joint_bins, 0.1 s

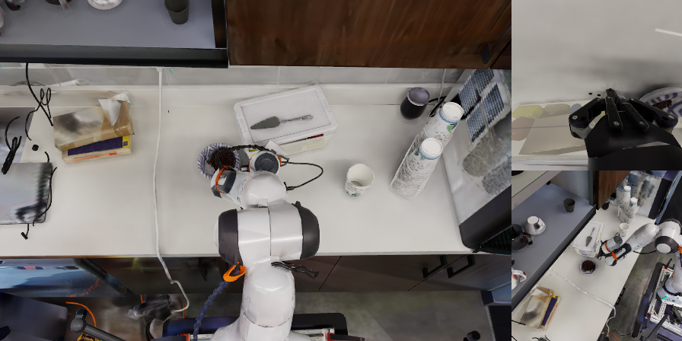R joints -7 25 8 -131 22 182 -29, 631 -3 15, 42 5 -90, -11 99 0, 7. Camera -71 17 1384, 45 -1 -89, -2 -100 0

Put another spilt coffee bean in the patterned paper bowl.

130 118 126 122 128 125 129 0
